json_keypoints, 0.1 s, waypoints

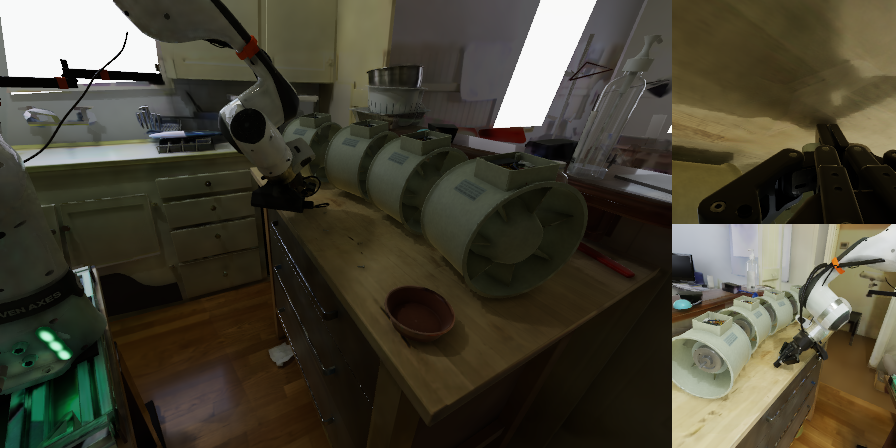R 584 54 14, 61 40 -69, -55 84 -1, 5. Camera 141 -597 321, 60 66 -45, 75 -66 3
{"arm": {"points": [510.5, 6.3, 96.6, 590.4, 43.3, 14.1, 576.6, 64.3, 14.0]}}

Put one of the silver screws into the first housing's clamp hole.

{"arm": {"points": [507.7, 11.0, 145.1, 584.7, 49.9, 61.1, 574.8, 67.3, 62.4]}}
